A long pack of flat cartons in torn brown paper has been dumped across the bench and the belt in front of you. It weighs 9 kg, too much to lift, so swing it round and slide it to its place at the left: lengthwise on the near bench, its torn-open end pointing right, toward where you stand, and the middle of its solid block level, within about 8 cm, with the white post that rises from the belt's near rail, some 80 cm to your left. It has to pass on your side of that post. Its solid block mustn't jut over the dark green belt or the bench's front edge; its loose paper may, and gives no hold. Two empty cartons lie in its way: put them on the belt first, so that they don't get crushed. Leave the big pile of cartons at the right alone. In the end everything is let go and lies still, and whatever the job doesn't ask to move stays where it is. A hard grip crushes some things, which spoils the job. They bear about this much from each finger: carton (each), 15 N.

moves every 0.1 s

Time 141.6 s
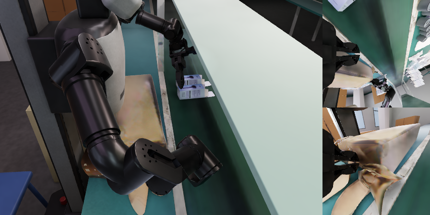C536 R476694419441557557536582455003e479607337 L523673528506562422456431442003e451587579

R499489506505499501500
R498487511506499502500
R498487515507499501500
R497487519508499502500
R496487522510499502500
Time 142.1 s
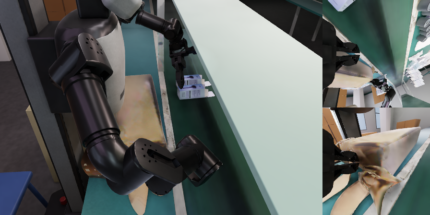C536 R476693419439555558536584459002e479607337 L523673528506562422456431442003e451587579

R496487524509500502505
R497486525507500502505
R497485524507500502505
R496485530508500502505e505504506
R496487527507500501505
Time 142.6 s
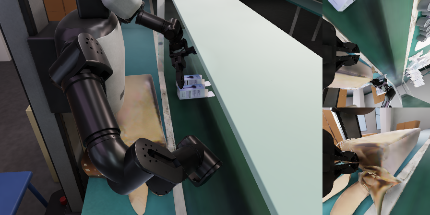C536 R475692419439554558535584459001e480607337 L523673528506562422456431442003e451587579

R497484529508500501506e504503504
R497486526508500501505
R495482541510500501505e506505508
R500500500500500500500
R500500500500500500500
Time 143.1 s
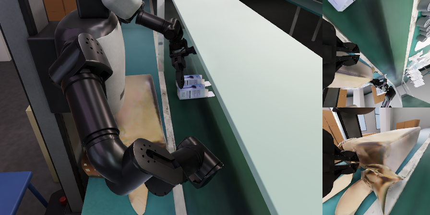C536 R476693417439554558535584458003e479607336 L523673528506562422456431442003e451587579

R501502495
R501502493
hold
hold
R499500501504500501500
R499500503508500501500
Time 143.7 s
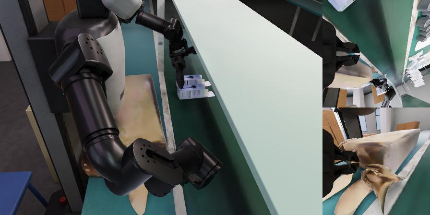C536 R476692417439552559535585462003e479607336 L523673528506562422456431442003e451587579

R499502502507500501500
R497502502
R498502503
R498501505
R499500504
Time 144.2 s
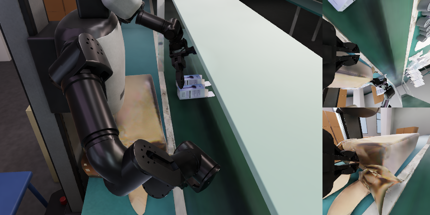C536 R476693418438549562534587465003e478607337 L523673528506562422456431442003e451587579

R499500504
R499500504
R499500505
R499500504
R499500504
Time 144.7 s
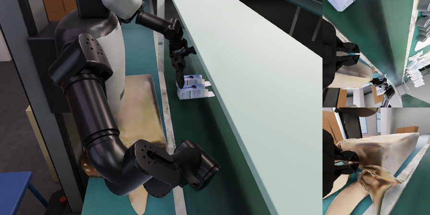C536 R475693419438549561534587465003e479608337 L523673528506562422456431442003e451587579

R499500506
R499499508
R500500500500500500500
R500500500
hold
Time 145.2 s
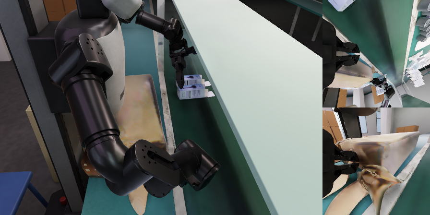C536 R475694419438550561535587464003e479608337 L523673528506562422456431442003e451587579

hold
hold
R500495503
R499491506
R498488511
R498486515
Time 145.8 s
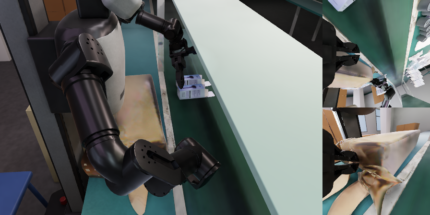C536 R475693419439552559535585461003e479608337 L523673528506562422456431442003e451587579

R498486519504500501500
R498485522506500501500
R498485523506500501505
R498485525506500501505
R498485525507500501505
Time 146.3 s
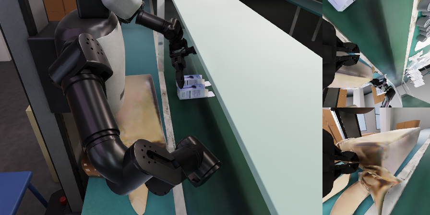C536 R475693419439554558535584459001e479608337 L523673528506562422456431442003e451587579

R498484525508500501505
R498484525508500501506
R499483525508500501506
R499482525508500501506
R500482525508500501506
R500481525508500501506
R499481525508500501506
R499481526508500501506
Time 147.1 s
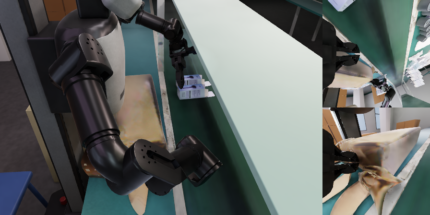C536 R475693419439554558535584458000e479608337 L523673528506562422456431442003e451587579

R499481526508500501506
R499480527509500501506
R499480527509500501506
R499479527509500501506
R499479528509500501506
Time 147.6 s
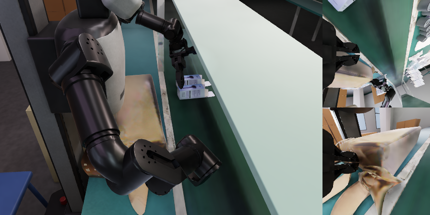C536 R475693420439555557536583458000e479608337 L523673528506562422456431442003e451587579

R499479528509500502506
R499478528509500502506
R499478528509500502506
R498478528509500502506
R498477529509501502506
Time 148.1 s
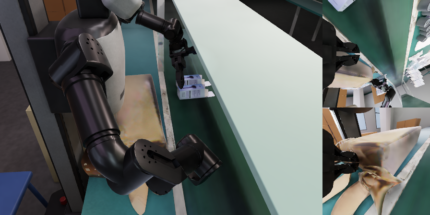C536 R475693420439555557536583457000e479608338 L523673528506562422456431442003e451587579

R498477529509501502506e506498503
R498477529510500502506e506498503
R497477528510500502506
R496478528509500502506
R496478529509500502506
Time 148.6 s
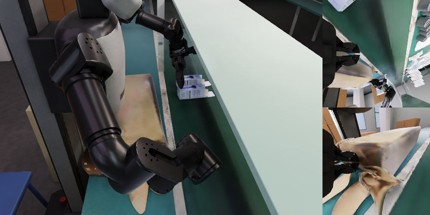C536 R475693421440556557536583458000e480607338 L523673528506562422456431442003e451587579

R496477529509500503506
R495475533511500503506e504503504
R494478531510500502506
R494478530510501503506
R495478529509501503506
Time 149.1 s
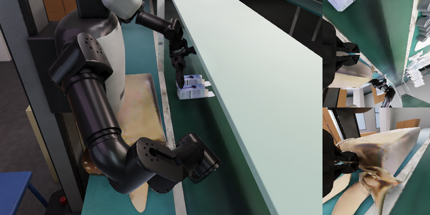C536 R475692422440555558536583458000e480607338 L523673528506562422456431442003e451587579

R494478528509500503506
R493476533509501503506e504503505
R493479530509500503506
R494478528509500503506
R494475531510500503506e504503505
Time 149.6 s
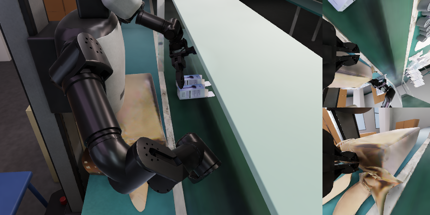C536 R475692423440555558535583458000e480607338 L523673528506562422456431442003e451587579

R494478529509500502506
R493479530510499502506e503503504
R494480528509500502506
R492477534511500503506e504504505
R493481529509499502506
